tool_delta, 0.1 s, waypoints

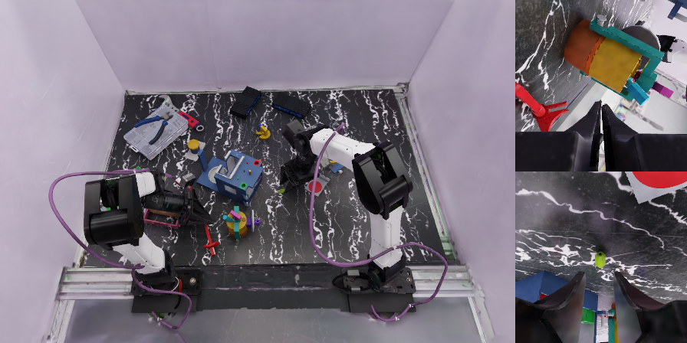R 84 924 478, -12 99 -4, 46 2 -89, 27. L -154 886 347, 89 47 1, 44 -85 27, 0. Camera 962, -1 87 50, 100 1 0

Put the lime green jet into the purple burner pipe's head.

R499502517501499499501 L500499500500501501500
